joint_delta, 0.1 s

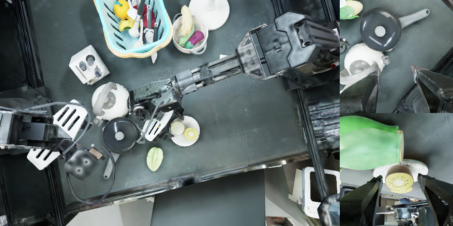R joints 5 48 -29 23 91 46, -127 -2 34, -36 -34 -87, 71 -71 -1, 52. L joints -18 -24 34 -6 70 34, -93 230 188, -13 -11 -99, -63 78 0, 45. Camera -118 20 727, 5 -2 -100, -22 -97 0

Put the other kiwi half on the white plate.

R497492486500520507501 L500500500500500500501
